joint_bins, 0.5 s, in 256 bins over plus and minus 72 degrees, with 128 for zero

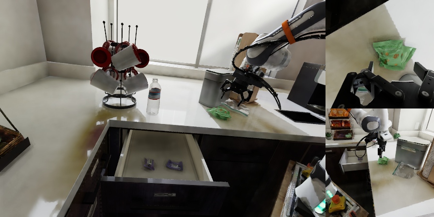R joints -8 -12 -15 -149 8 146 42, 443 -162 96, 20 6 -98, 93 30 21, 89. Camera 172 682 369, 60 -69 -41, -71 -69 12

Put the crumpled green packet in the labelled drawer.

131 144 129 129 141 142 118 255
